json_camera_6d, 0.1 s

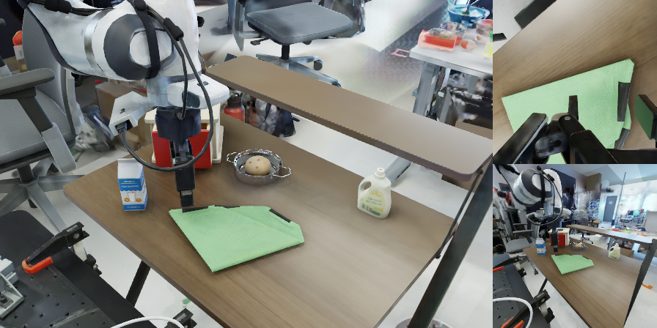R -107 53 815, 3 92 40, -21 -38 90, 55. Camera 568, 0 -82 -57
{"arm": {"position": [-0.107, 0.053, 0.815], "rotation": [-0.978, 0.112, -0.177, -0.207, -0.381, 0.901], "gripper": 0.055}}

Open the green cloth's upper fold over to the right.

{"arm": {"position": [-0.112, 0.063, 0.819], "rotation": [-0.983, 0.104, -0.152, -0.181, -0.391, 0.902], "gripper": 0.056}}
